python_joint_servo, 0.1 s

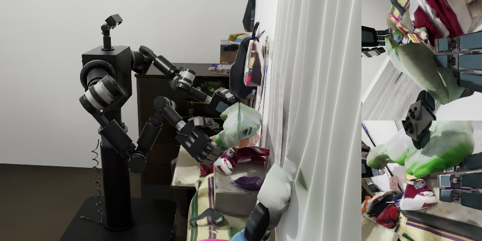R joints 126 -69 -98 -114 146 -107 -79, 531 -393 403, 52 82 -23, -20 38 90, 47, tips -110 -60 135, -115 -119 134, -87 -133 134, -64 -154 128. L joints -149 -99 -36 58 21 -87 18, 610 -88 447, 24 -95 19, 43 -7 -90, 27, tips -110 68 129, -100 102 127, -75 118 127, -52 137 120. Camera 518 -1837 1006, -10 93 -34, 99 11 0
right.servo_j([2.193, -1.213, -1.713, -1.992, 2.541, -1.874, -1.378])
right.gripper.move(0.047)
right.move_thumb(-0.110, -0.060, 0.135)
right.move_index(-0.115, -0.119, 0.134)
right.move_middle(-0.087, -0.133, 0.134)
right.move_ring(-0.064, -0.154, 0.128)
left.servo_j([-2.599, -1.721, -0.629, 1.009, 0.364, -1.510, 0.310])
left.gripper.move(0.027)
left.move_thumb(-0.110, 0.068, 0.129)
left.move_index(-0.100, 0.102, 0.127)
left.move_middle(-0.075, 0.118, 0.127)
left.move_ring(-0.052, 0.137, 0.120)

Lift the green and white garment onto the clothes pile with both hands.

right.servo_j([2.077, -1.187, -1.697, -1.961, 2.569, -1.785, -1.279])
right.gripper.move(0.046)
right.move_thumb(-0.109, -0.059, 0.135)
right.move_middle(-0.086, -0.133, 0.134)
right.move_ring(-0.064, -0.153, 0.128)
left.servo_j([-2.557, -1.740, -0.629, 0.926, 0.392, -1.431, 0.263])
left.gripper.move(0.026)
left.move_middle(-0.074, 0.118, 0.127)
